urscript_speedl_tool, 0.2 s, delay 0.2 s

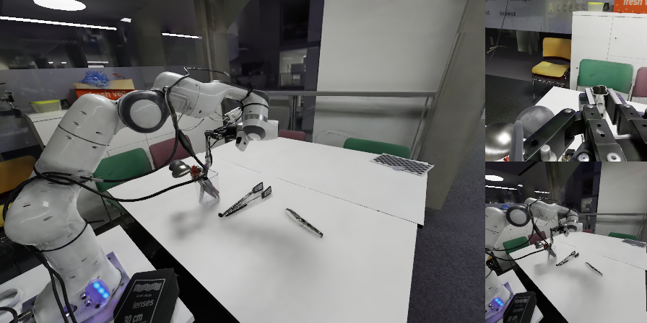R -182 257 916, -93 9 35, 35 -3 94, 18. Camera 635, -3 41 91, 100 6 0

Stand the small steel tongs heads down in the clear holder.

speedl(in_tool([-0.108, 0.001, 0.021, 0.00, 0.00, 0.00]), a=5)
rq_move(254)
